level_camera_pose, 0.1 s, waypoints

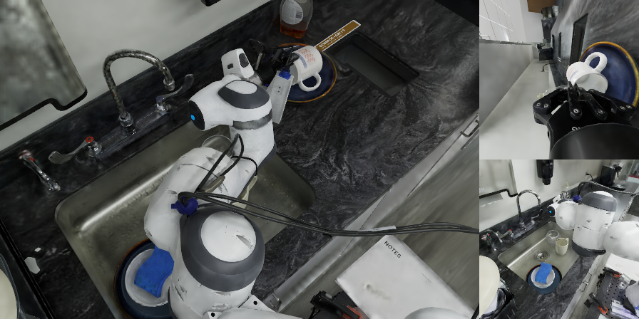R 140 742 746, 68 21 70, -16 98 -14, 6. Camera 855, 0 86 51, 100 0 0
R535685436568521570484598486006

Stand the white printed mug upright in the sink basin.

R536680434569521569486598485000
